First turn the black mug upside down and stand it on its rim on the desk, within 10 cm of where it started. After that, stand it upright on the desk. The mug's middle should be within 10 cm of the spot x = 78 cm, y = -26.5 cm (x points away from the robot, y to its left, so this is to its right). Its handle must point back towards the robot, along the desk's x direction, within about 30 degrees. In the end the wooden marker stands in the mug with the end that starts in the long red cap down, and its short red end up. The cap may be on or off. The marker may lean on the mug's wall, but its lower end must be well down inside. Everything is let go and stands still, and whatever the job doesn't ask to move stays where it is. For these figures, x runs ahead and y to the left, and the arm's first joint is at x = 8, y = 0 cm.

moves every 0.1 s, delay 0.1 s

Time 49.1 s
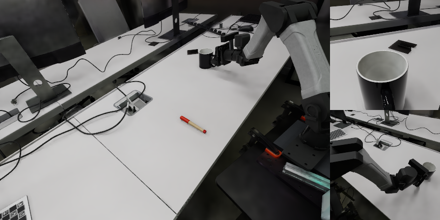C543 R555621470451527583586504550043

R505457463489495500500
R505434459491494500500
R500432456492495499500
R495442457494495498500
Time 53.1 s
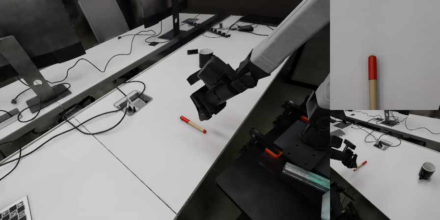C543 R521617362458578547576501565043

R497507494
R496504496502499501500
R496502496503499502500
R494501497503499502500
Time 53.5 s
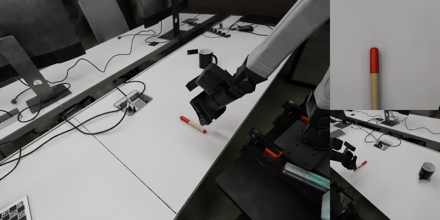C543 R521621360460580545575499567043

R494501497503499502500
R495501497502499502500
R495498499502500502500
R495496500503500503500
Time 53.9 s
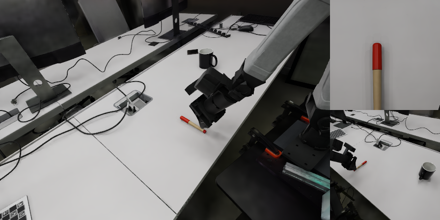C543 R521623358461581545574498568043

R495494500503500503500
R495494501503500503500
R495494501503500503500
R495494501503500503500
R496495501502500503500
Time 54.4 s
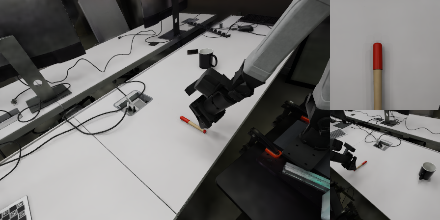C543 R521623358460580545573498568043

R497495501502500503500
R499496501
R498496501
R497495501
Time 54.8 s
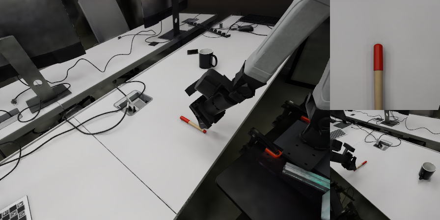C543 R521623358460579546574498568043

R497495501
R498495500
R499497500
hold
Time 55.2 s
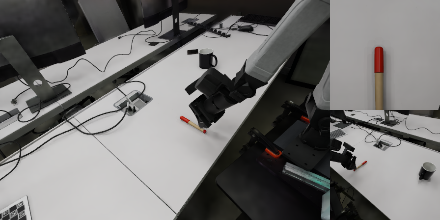C543 R520622359458578547574499568043

hold
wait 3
R498502500500500500495
R495503501500500500495
R492503502
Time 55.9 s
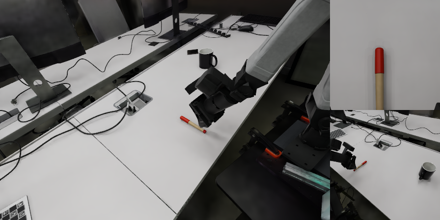C543 R520622359458578547573499568036

R491505502500499500500
R489508503
R489508503
R488508504
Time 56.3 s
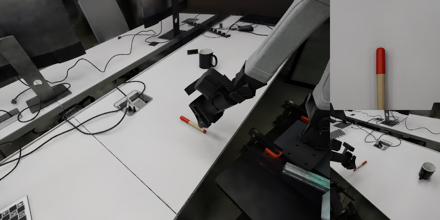C543 R519623358458578547573499568037

R486507504
R486505505501499502500
R487506504
R488507504
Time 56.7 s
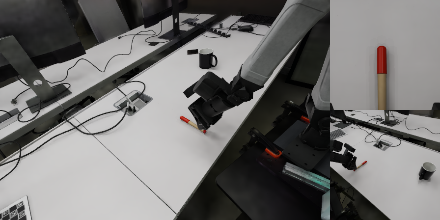C543 R518625359458578546573499568037

R490509503
R492510502500498500500
R494510502500498499500
R496511501
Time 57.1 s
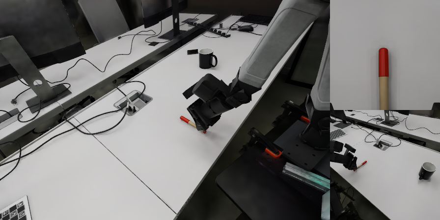C543 R517626359457577547573499568037

R497511501
R498512501
R498514500
R499513500499499498500
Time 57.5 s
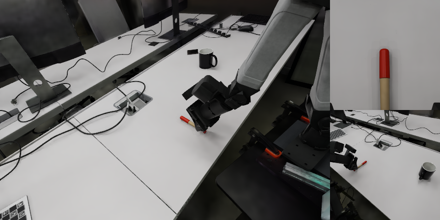C543 R516628359456577547573500568037

R500514500499499497500
R500515500499499497500
R500513500
R500514500
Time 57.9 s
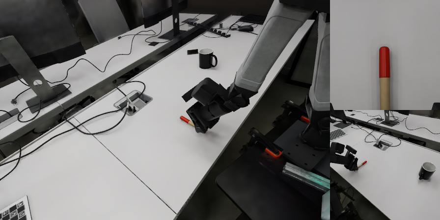C543 R517631359457578547573499568037

R499513500
R499512500
R500500500500500500500
hold
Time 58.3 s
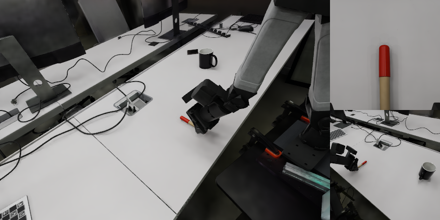C543 R517631359457577547573499568037

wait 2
R500501500500500500463
R500501500500500500463
R501501500500500500476
R501501500500500500490
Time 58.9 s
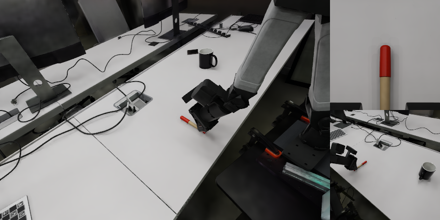C543 R516631359457577547573499568010

R501501500500500500490
R500501500500500499490
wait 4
R510496498498499494490
R520491495497498489490
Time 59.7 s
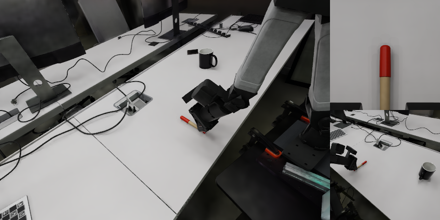C543 R516631359457577547573500568010

R521473505503495486490
R516457517510492485490
R508447529515488485490
R506446535517486483490
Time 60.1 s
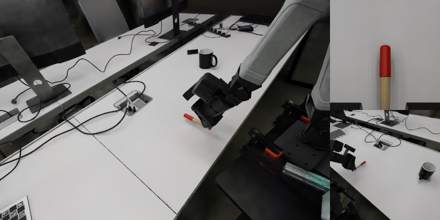C543 R521623360462580547569490572010

R513452541517486480490
R519456544516486477490
R523458548515486476490
R522457552515486476490
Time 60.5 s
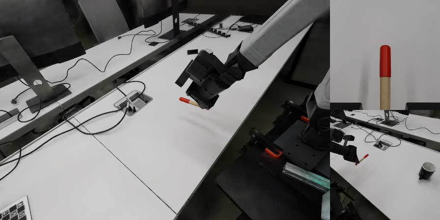C543 R522608373468576556555466576010

R520460550514486478490
R518464547512487480490
R516468543510488481490
R515471543509490482490
